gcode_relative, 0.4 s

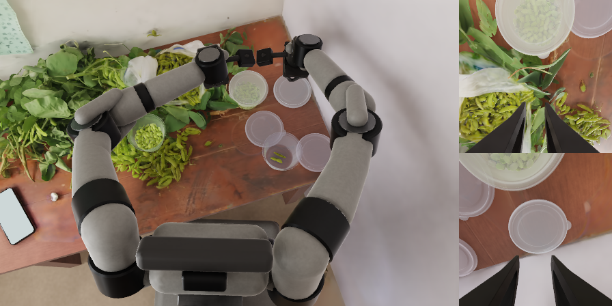R 547 -204 123, 1 -1 -100, 100 -1 1, 33. L 492 14 171, 5 -9 -100, -97 -26 -3, 20. Camera -27 -28 1186, 29 0 -96, 3 -100 1

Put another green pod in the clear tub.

T1 G91 G1 X0.0 Y0.0 Z0.0 A0.0 B0.0 C0.0 S33.8
T2 G91 G1 X15.5 Y17.5 Z-3.6 A-0.3 B-0.1 C3.1 S21.2
